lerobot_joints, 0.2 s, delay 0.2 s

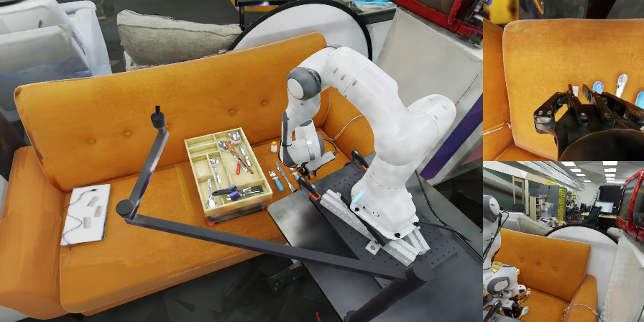R joints 11 77 -8 -117 32 180 -20, 344 -82 45, -21 -18 -96, 5 98 -20, 30. Camera -259 655 1265, 55 -31 -78, -49 -87 0
{"j1.pos": 11.3, "j2.pos": 76.8, "j3.pos": -7.5, "j4.pos": -116.9, "j5.pos": 31.7, "j6.pos": 180.0, "j7.pos": -20.0, "grip.pos": 34}

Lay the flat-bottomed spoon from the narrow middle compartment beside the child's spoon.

{"j1.pos": 4.7, "j2.pos": 58.2, "j3.pos": -4.8, "j4.pos": -127.7, "j5.pos": 31.7, "j6.pos": 179.2, "j7.pos": -23.9, "grip.pos": 34}
